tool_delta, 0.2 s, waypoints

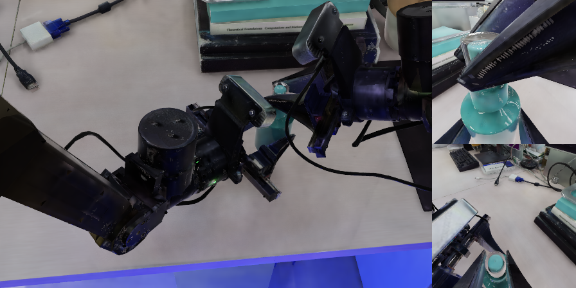R 77 467 379, -82 44 37, 42 2 91, 22. L 76 533 380, 78 20 60, 61 0 -79, 45. Camera 617, 0 83 55, 100 0 0

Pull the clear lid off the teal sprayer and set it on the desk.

R502501501500501500478 L500500500500502499455
